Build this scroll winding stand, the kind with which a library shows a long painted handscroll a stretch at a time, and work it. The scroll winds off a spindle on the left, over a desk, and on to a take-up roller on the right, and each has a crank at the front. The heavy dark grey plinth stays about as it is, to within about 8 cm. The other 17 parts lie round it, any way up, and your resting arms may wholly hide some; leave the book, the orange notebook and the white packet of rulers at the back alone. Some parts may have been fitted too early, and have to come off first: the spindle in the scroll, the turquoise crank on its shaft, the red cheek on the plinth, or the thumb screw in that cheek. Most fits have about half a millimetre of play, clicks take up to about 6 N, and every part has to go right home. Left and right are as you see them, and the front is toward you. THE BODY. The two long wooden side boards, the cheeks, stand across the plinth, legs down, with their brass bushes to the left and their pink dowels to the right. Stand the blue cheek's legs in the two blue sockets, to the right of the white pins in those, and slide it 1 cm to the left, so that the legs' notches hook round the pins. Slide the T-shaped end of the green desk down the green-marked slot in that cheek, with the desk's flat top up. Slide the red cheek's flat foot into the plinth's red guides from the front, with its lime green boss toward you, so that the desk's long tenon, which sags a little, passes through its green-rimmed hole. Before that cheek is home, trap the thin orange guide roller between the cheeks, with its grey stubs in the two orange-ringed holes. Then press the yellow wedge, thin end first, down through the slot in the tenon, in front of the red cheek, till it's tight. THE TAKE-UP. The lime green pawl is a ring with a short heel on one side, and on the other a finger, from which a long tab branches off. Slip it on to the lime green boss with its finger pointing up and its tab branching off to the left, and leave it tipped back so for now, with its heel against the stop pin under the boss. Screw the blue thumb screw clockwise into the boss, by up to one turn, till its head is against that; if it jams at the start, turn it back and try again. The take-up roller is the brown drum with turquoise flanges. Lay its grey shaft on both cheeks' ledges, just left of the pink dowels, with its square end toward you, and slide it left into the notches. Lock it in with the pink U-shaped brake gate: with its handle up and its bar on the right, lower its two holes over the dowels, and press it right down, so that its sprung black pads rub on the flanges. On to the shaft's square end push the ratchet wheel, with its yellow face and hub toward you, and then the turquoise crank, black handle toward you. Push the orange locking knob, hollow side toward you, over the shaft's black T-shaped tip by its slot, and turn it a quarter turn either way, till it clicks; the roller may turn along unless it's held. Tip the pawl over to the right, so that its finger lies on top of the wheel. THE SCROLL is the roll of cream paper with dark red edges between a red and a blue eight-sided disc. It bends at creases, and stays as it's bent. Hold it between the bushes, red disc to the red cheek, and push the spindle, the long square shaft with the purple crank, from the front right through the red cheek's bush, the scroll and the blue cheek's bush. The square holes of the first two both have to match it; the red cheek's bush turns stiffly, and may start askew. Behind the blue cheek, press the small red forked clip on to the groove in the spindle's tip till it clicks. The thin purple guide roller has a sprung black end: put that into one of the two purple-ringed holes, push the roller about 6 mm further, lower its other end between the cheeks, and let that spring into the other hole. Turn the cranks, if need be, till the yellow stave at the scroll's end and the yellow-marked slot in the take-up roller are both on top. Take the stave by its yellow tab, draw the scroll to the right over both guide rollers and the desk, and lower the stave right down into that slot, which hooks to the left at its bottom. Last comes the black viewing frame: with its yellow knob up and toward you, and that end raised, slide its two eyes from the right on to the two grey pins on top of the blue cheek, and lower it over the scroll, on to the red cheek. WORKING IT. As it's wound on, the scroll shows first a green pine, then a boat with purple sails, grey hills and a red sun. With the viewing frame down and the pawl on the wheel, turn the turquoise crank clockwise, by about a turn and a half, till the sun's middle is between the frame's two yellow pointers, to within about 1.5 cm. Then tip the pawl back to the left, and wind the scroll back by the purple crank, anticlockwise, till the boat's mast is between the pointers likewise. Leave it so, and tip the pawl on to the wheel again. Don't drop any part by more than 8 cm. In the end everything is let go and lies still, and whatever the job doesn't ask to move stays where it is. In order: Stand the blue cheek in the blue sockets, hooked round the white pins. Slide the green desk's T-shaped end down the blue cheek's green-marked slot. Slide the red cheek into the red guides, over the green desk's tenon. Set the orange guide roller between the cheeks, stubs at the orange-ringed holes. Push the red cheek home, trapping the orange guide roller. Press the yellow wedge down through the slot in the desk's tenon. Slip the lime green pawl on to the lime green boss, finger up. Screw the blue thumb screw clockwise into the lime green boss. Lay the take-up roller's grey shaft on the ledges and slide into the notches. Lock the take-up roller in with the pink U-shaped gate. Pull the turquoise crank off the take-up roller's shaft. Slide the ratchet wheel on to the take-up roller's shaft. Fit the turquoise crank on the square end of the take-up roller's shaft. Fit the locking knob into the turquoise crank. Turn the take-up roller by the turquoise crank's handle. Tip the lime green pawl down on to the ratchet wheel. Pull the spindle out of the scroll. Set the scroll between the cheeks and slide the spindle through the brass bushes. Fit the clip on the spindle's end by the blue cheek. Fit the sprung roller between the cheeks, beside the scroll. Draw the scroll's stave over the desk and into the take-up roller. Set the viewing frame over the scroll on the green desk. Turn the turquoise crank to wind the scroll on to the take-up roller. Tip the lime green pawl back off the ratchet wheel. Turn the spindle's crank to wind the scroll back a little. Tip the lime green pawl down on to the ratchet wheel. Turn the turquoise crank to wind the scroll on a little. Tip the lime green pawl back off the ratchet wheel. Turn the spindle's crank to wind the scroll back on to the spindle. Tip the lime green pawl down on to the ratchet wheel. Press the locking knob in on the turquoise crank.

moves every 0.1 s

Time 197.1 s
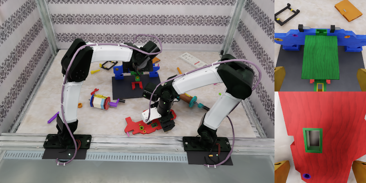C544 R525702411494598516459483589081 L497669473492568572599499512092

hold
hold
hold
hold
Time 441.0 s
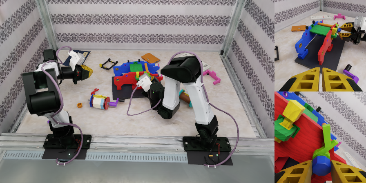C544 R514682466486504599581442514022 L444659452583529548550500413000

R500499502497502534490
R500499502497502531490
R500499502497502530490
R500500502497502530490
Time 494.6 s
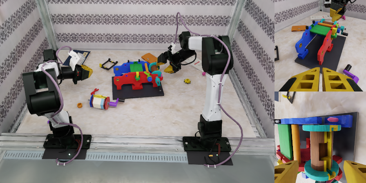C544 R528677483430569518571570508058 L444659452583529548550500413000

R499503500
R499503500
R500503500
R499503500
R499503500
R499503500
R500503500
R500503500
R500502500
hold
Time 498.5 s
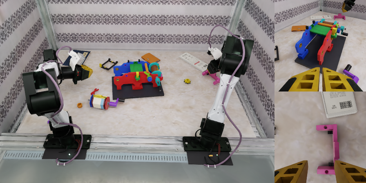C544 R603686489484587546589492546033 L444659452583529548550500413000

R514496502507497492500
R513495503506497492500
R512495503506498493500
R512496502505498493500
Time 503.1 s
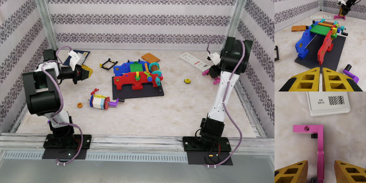C544 R609696496491585552586481547033 L444659452583529548550500413000

R500498501
hold
hold
hold
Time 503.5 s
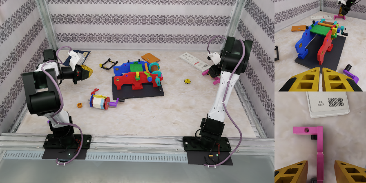C544 R608696496491585552586481547033 L444659452583529548550500413000

hold
R500500500500500500468
R501500500500500500468
R501500500500500500487
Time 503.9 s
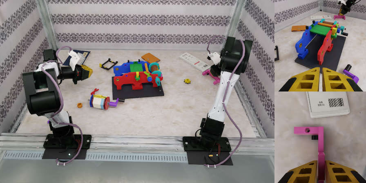C544 R608696496490585552586481547008 L444659452583529548550500413000

R501500500500500500494
R500500500500500500494
R500500500500500500494
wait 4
R501497500
R501494500
R500492499
R499491498
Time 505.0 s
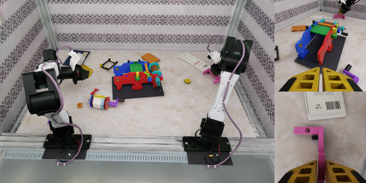C544 R609695497491584553586480547008 L444659452583529548550500413000

R498491496
R498489496
R498487496
R499485496
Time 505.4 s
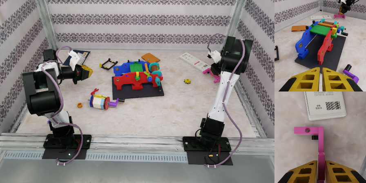C544 R609694497490585552586481547008 L444659452583529548550500413000

R497481496
R495477496
R481473494500502501494
R469468492500505502494
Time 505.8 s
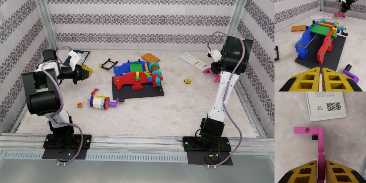C544 R607692497489586551587483547008 L444659452583529548550500413000

R458463492501506502494
R468470490500506501494
R471479485498508501494
R471486482496510501494
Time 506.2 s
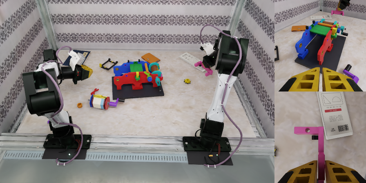C544 R594683498487584553588485545008 L444659452583529548550500413000

R466486480495512501494
R471485483497509500494
R473481485498510500494
R474482483497511500494
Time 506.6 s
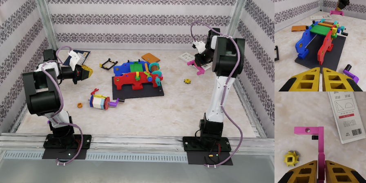C544 R582679496487584552591489541008 L444659452583529548550500413000

R469482482497512500494
R475485483498510500494
R476483484498510500494
R477482484498512500494
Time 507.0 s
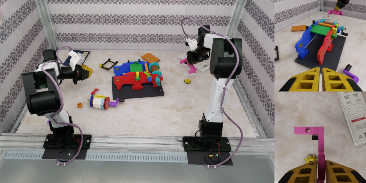C544 R571676494487585551593493536008 L444659452583529548550500413000

R472480484498512500494
R477479487499510499494
R478474489501510499494
R478470491502512499494
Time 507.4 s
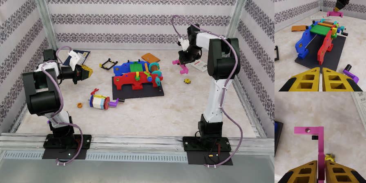C544 R559674491487587547595497532008 L444659452583529548550500413000

R473468490502513499494
R479471491502510499494
R480471491502511499494
R481473490502512499494
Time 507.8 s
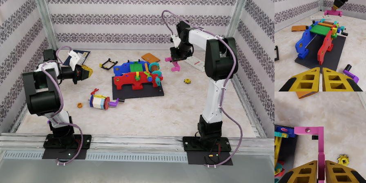C544 R548668490487587547596499527008 L444659452583529548550500413000

R475471490501513499494
R480477491501510499494
R484483492500511498494
R489494492499511497494
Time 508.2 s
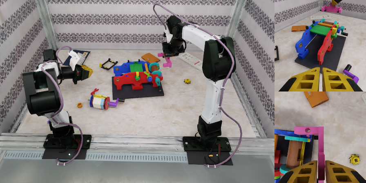C544 R538661488487586550598503522008 L444659452583529548550500413000

R489497493498511497494
R488499494499509497494
R494498496499508496494
R503503498500508496494
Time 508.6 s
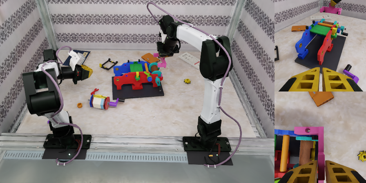C544 R531660486487587548598505517008 L444659452583529548550500413000

R508507499500507495494
R510510499501505495494
R509513499501504495494
R509515499501504495494
